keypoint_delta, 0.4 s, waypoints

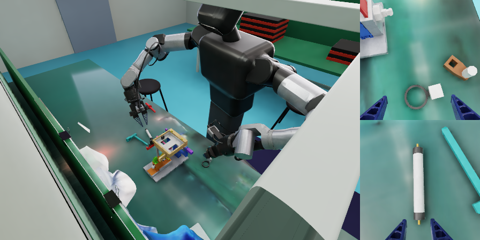R -225 821 904, 36 83 -43, -87 13 -47, 27. L 150 766 637, -37 77 51, 83 3 56, 70. Camera 871, 0 65 76, 100 0 0

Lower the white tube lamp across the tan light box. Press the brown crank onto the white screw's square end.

R500500500503499502496500498 L472523487561473519545485577
